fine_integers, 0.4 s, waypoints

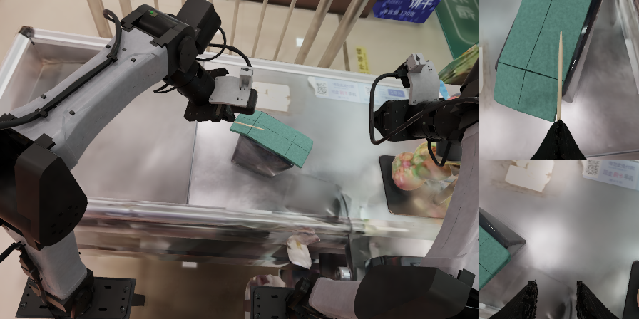R 330 -321 272, 54 15 -83, 24 -97 -2, 29. L 341 -36 201, 1 -60 -80, -98 17 -14, 1. Camera -3 1 708, 44 -11 -89, 4 -99 14
32996,-32071,27163,-29018,-3442,-8903,2918,34075,-3573,20074,16642,-20711,6982,130

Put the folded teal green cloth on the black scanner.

32718,-32670,26896,-29342,-2848,-8689,3032,34313,-8887,19488,15930,-21489,6693,0
